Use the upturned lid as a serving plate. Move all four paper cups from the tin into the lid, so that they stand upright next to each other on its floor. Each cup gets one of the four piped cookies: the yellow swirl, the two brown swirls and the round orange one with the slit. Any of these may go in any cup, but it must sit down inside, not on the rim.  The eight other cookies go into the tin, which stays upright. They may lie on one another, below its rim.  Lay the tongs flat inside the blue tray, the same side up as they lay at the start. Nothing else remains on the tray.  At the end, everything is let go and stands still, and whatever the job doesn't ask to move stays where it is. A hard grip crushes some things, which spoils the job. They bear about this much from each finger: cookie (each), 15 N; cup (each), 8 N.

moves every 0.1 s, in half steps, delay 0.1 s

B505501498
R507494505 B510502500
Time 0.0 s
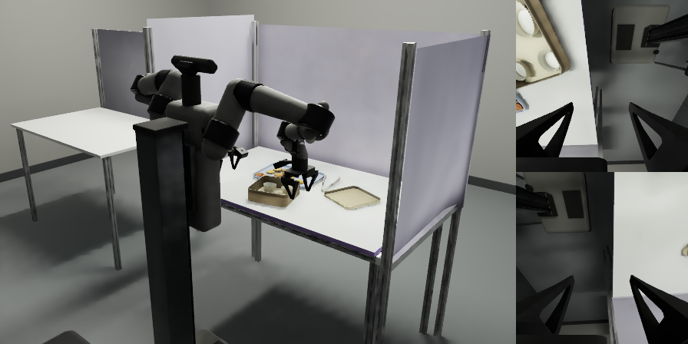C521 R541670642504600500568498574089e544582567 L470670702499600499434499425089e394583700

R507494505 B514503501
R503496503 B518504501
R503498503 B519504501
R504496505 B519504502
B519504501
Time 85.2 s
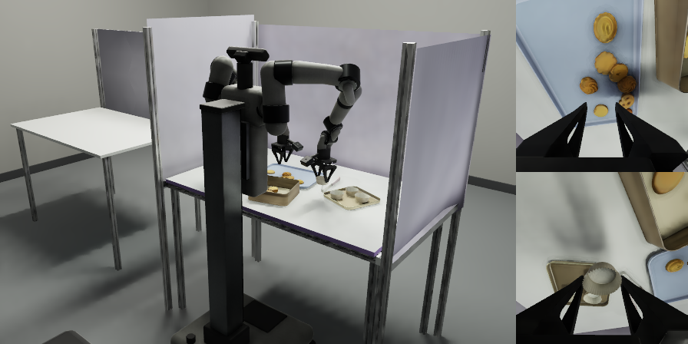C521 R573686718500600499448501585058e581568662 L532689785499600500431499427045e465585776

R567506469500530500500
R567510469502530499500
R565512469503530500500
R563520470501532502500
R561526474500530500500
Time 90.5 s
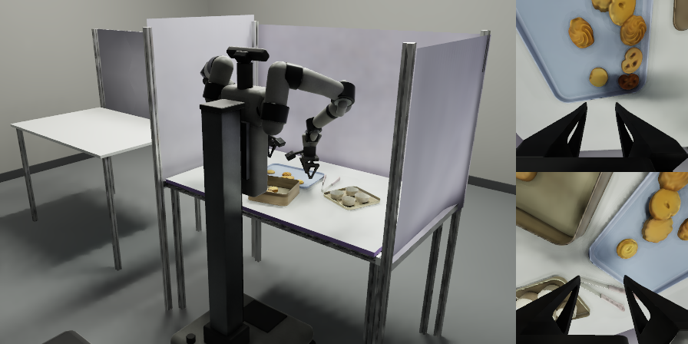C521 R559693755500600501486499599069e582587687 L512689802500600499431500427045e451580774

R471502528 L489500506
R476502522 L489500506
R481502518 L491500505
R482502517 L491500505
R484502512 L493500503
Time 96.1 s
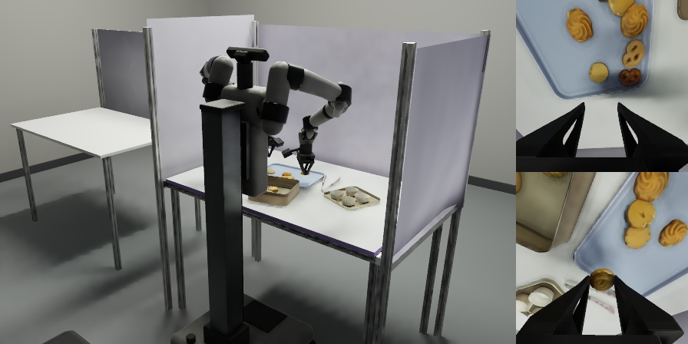C521 R558693760499600499486501599038e580590691 L511689804500600501429500429052e451580774

R560504457 L518512484500508500500
R560504457502502499500 L516514485499508498500
R560502457 L516514485497508500500
R560502457 L516514485498506501500
R560504457502500499500 L519512485500506500500
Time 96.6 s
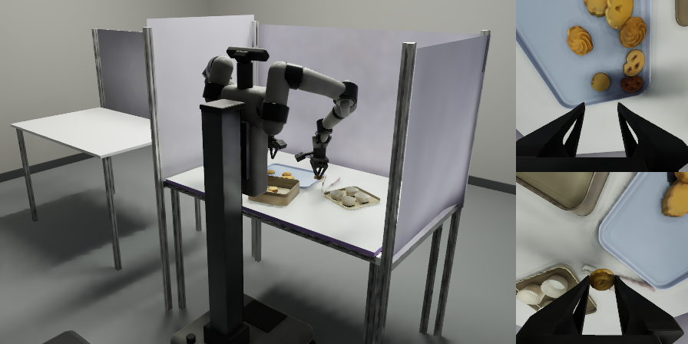C521 R572694749498600499488501599038e584586681 L515691801500600501425501434052e454582775

R562504459 L513512484
R565504456500502497500 L508512488500504500500
R566504455 L502512493
R565504456 L503514495
R565504456502502499500 L500514497
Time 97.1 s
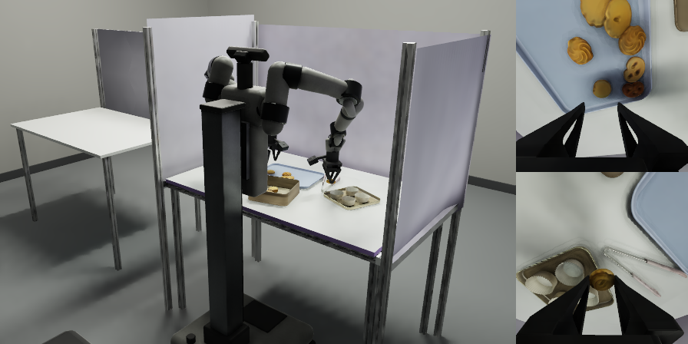C521 R585695738498600499488501599038e585584673 L518692799500600501422500437052e456583775

R565506453e505502465 L502512496
R562506453500502497500 L502510496
R561508454 L503510498
R555510454500502500500 L503510498
R556510455 L503510498
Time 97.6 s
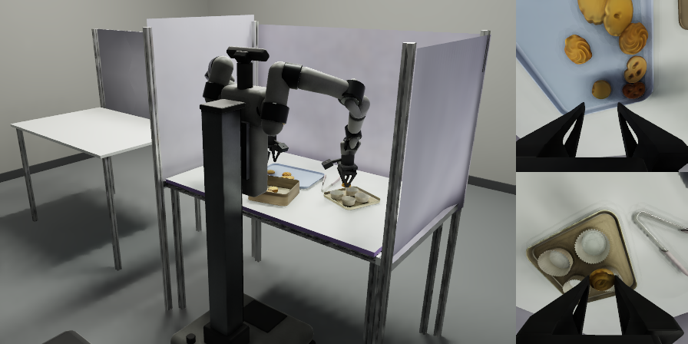C521 R600695727500600498490502599038e586582666 L517694799499600501423500437052e456584775

R537506473 L505508496
R531506478 L505506496
R528506478501500502500 L505506496
R536508474 L505506496
R525506480 L503504498
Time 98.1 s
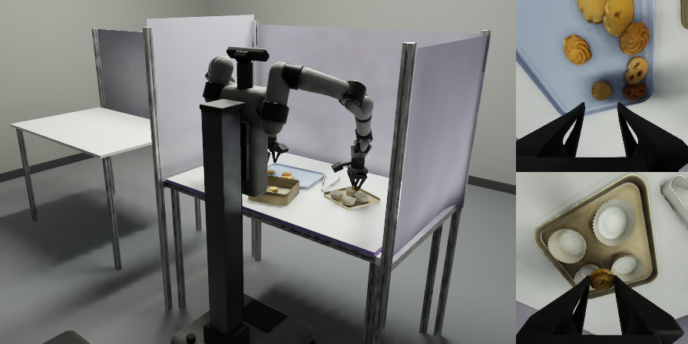C521 R609696720499600498491502600038e586583664 L517695799500600501423500437052e456584776

R516508485 L503502500
R514508489
R520508487 L500504500
R514508489
R508510494
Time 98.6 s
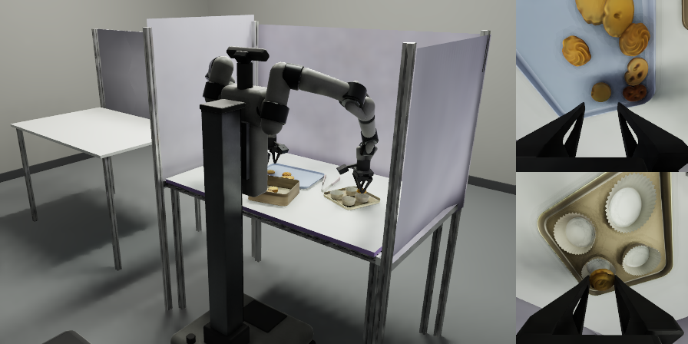C521 R613697717499600498492502600038e587584663 L518696799500600501422500437052e457585776

R502512496
R502514499
R500516500
R501516502
R497512505
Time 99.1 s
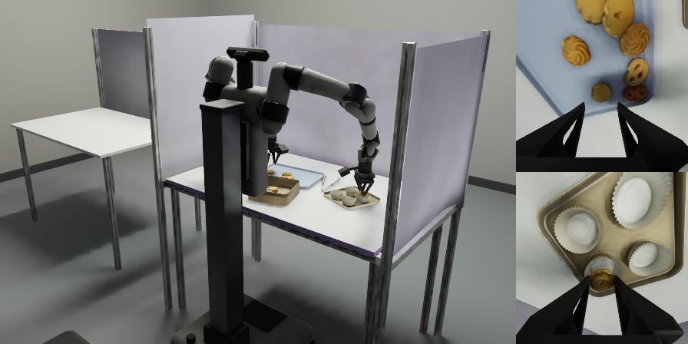C521 R614700715499600498492502600038e587585663 L518696799500600501422500437052e457585776

R498506507
R499504506
R500504503
R500504503
R500504503
R500504503
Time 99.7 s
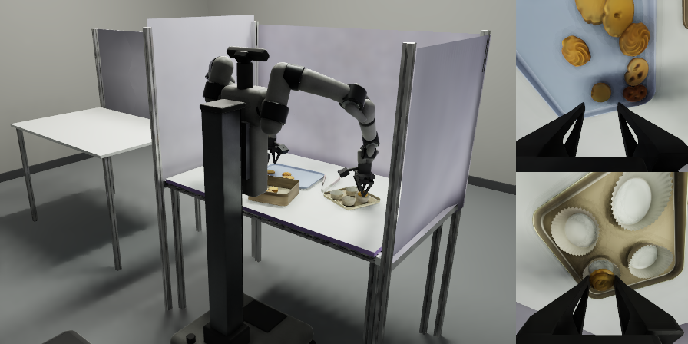C521 R614700716499600498492502600038e587586663 L518696799500600501422500437052e457585776

hold
hold
hold
hold
R500500500500502500508 L503518500498512501500
R500500500500502500508 L506538498497524500500
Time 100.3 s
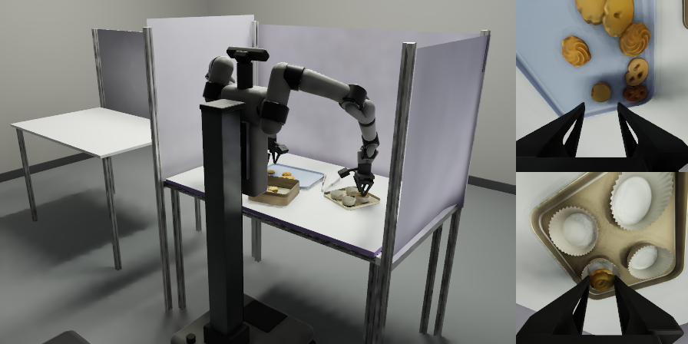C521 R614701716499600498491501600039e587586663 L518696799500600501422501438052e457586776

R499478498502500499506 L503538495496518501500
R499460498 L500528490497506502500
R502454499 L499516496
R510464500 L500510497
R503474495 L497510500
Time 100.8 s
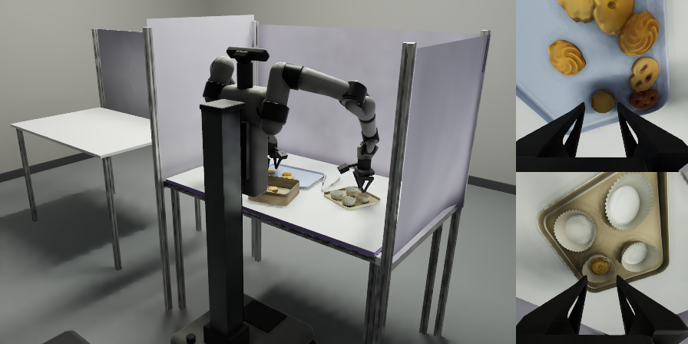C521 R614695717500600501491499600046e586583662 L519703799500600500416499446052e459590776

R497478492 L498508501
R498476494 L500508500
R502478496 L502508499
R501482494 L503506498
R498484494 L502504499
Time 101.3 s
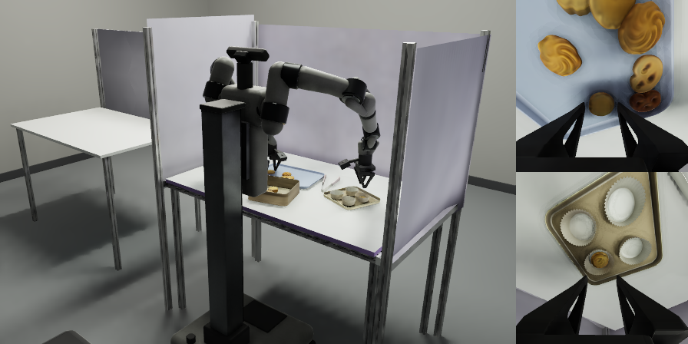C521 R615691717500600501491499600046e586580660 L518705799499600500416499445052e460591776

R496486495 L502502499
R498486494 L503504500
R498486494 L502504499
R499490493
R498494494
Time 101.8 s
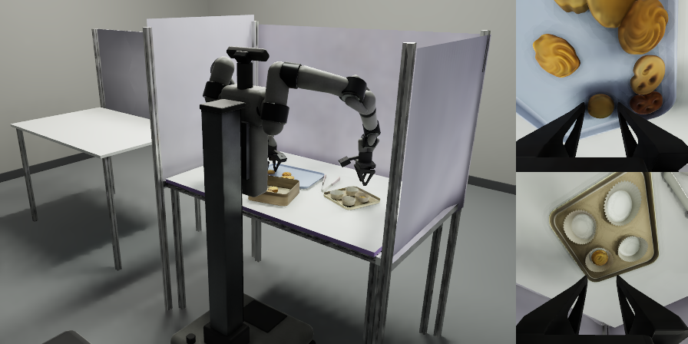C521 R615688717500600501491499600046e585578659 L518706799498600500416498445052e460592776

R497496492
R497496492
R498496494
R498498494
R498498497
hold
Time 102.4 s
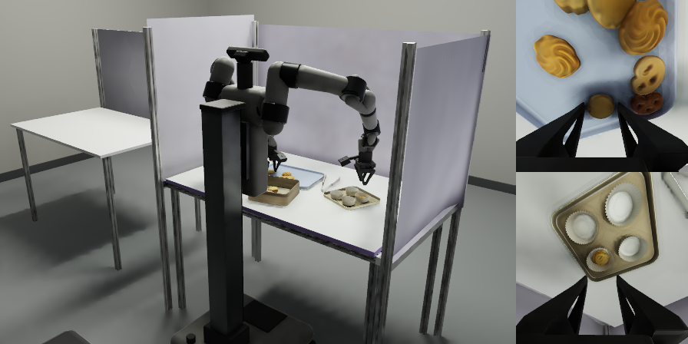C521 R614688717500600500492500600046e585578659 L518706799499600500416499446052e460592776

hold
hold
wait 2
L501500502500500500484
L501500502500500500484
L500500500500500500491
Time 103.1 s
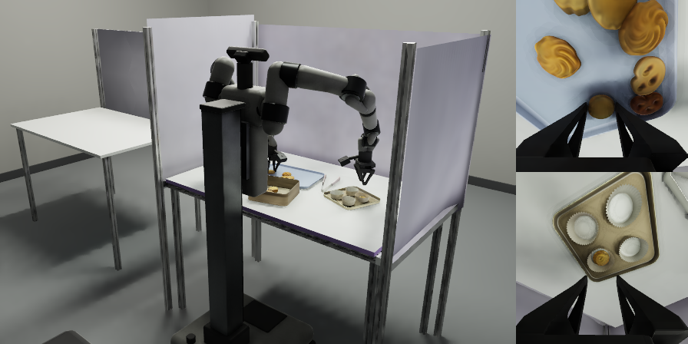C521 R614688716500600500492500600046e585578659 L518706799499600499416499446042e460592776

hold
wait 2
L503472500
L506444501
L511422501
L505420509
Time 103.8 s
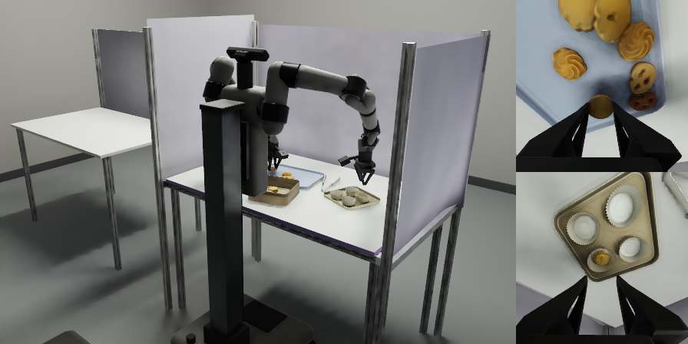C521 R614688716500600500492500600046e585578659 L520700798500600499415500447038e459589776

L498454504
L494484502
L490502497
L491504495
L491504495
L492504496
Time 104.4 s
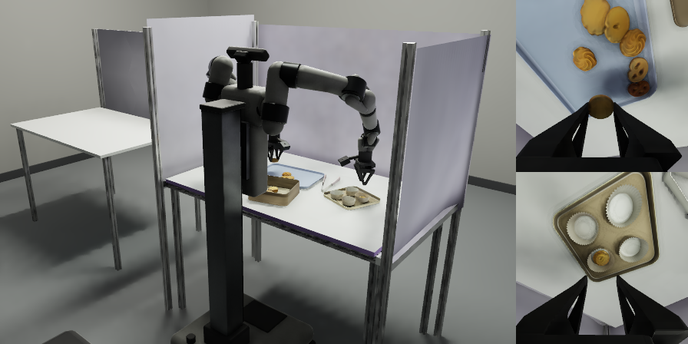C521 R614688716500600500492500600046e585578659 L522691799501600500415501447038e458582775

L495502497
hold
hold
hold
hold
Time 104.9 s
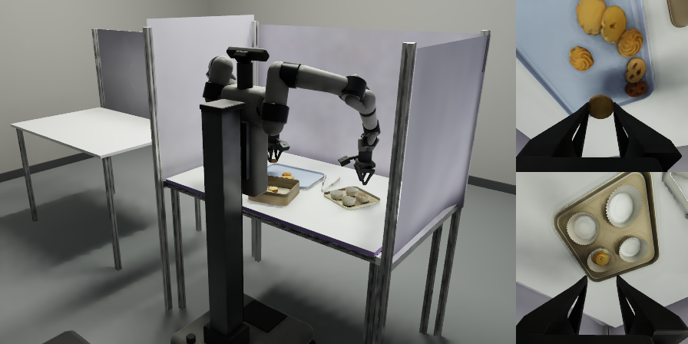C521 R614688716500600500492500600046e585578659 L521692799500600500416500446038e457582775

L502492483
L505486468
L513484446
L517484441
L518490432
L517494435
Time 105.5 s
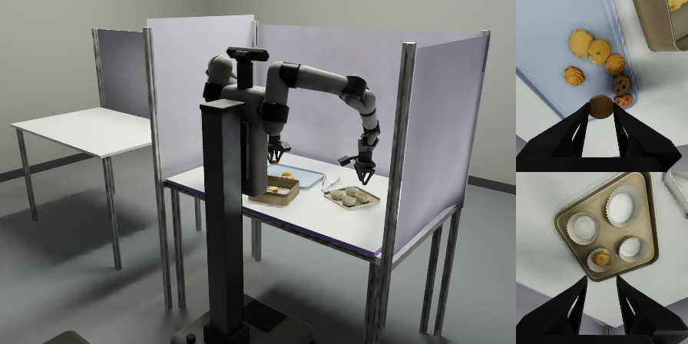C521 R614688716500600500492500600046e585578659 L521690787498600499416498445038e457580775

L519496434
L521496433
L518496432
L519498431
L518500429
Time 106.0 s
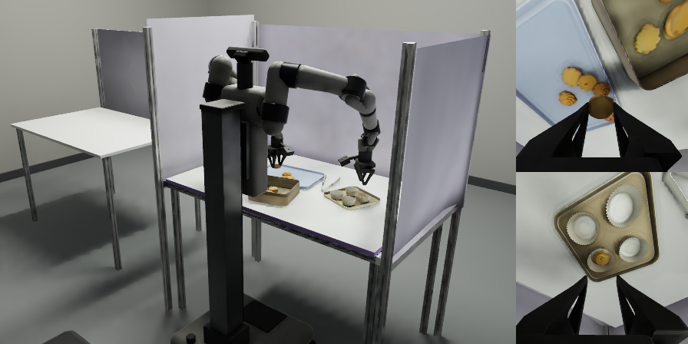C521 R614688716500600500492500600046e585578659 L524689770498600499417498445038e460581775

L518500429
L516504426
L516504426
L517506425
L518506427e530550502
